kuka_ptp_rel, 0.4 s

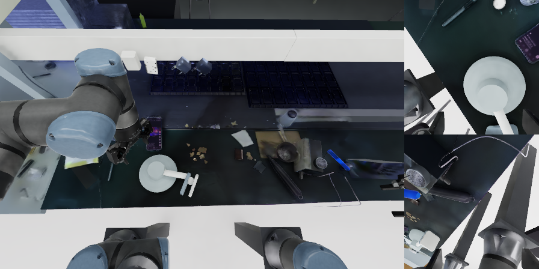R joints -143 -92 -108 -108 114 -5, 169 -568 207, -1 70 -72, -84 -40 -38, 88. L joints -86 -74 -115 -93 97 -55, 319 225 237, -22 10 -97, 82 -53 -24, 88. Camera 149 13 746, 42 -1 -91, 0 -100 1

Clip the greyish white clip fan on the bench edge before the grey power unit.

R: PTP_REL {A1 -9.51, A2 -16.33, A3 8.12, A4 -8.20, A5 0.82, A6 3.98}
L: PTP_REL {A1 -1.68, A2 -9.95, A3 2.71, A4 -2.78, A5 -7.07, A6 -14.80}
L: GRIP(80.5)
